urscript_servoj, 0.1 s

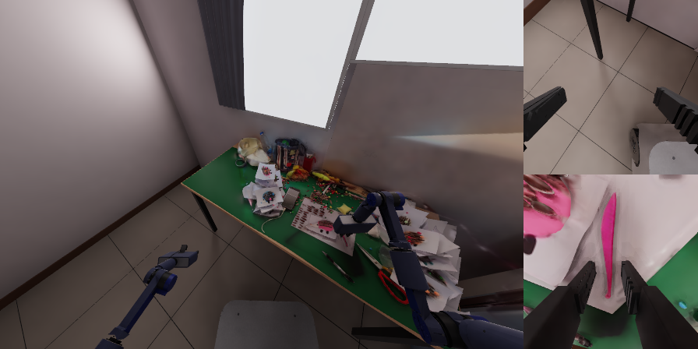R joints -60 76 91 -100 14 113 -2, 504 -386 25, 0 0 -100, 6 -100 0, 24. L joints 75 88 -78 -81 8 45 -17, 463 437 -138, 56 1 -83, 1 -100 0, 82. Base. Camera 176 0 746, 72 3 -69, 2 -100 -2
servoj([-1.0471, 1.3275, 1.5908, -1.7439, 0.2506, 1.9694, -0.0336]) # right
rq_move(180) # right
servoj([1.3090, 1.5443, -1.3687, -1.4167, 0.1460, 0.7925, -0.2939]) # left
rq_move(0) # left
set_base([0.000, 0.000, 0.0000])

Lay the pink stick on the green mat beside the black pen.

servoj([-1.0498, 1.3274, 1.5900, -1.7417, 0.2505, 1.9635, -0.0336]) # right
rq_move(181) # right
